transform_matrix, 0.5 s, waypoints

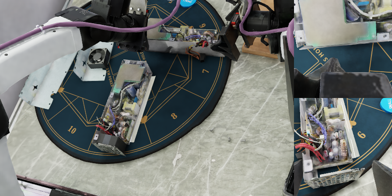R 521 -88 59, 31 93 -22, 95 -31 4, 87. L 480 105 68, 59 -12 -80, -21 -98 -1, 0. Camera 5 -206 701, 42 36 -83, 19 -93 -31
right matrix: 0.025 0.951 0.309 0.521 0.218 -0.307 0.926 -0.088 0.976 0.044 -0.215 0.059; gripper: 0.087
left matrix: 0.781 -0.208 0.589 0.480 -0.173 -0.978 -0.116 0.105 0.601 -0.011 -0.800 0.068; gripper: 0.000

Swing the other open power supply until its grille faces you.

right matrix: 0.044 0.992 0.117 0.519 0.227 -0.124 0.966 -0.078 0.973 -0.016 -0.231 0.033
left matrix: 0.780 -0.213 0.588 0.493 -0.173 -0.977 -0.124 0.103 0.601 -0.005 -0.799 0.044
